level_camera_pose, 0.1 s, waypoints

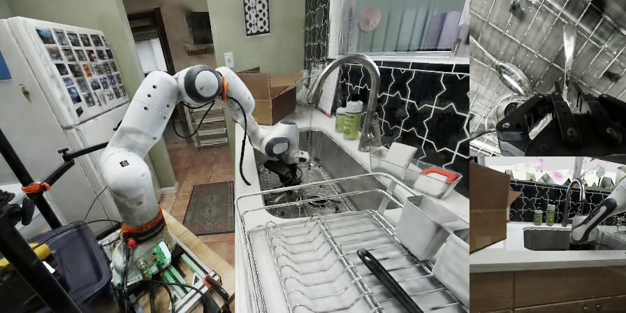R 185 623 837, -1 100 -1, -52 0 85, 23. Camera 682, -6 44 90, 99 13 0
R546656459499600499448500585023

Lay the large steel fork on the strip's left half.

R547658460499600499447500585023
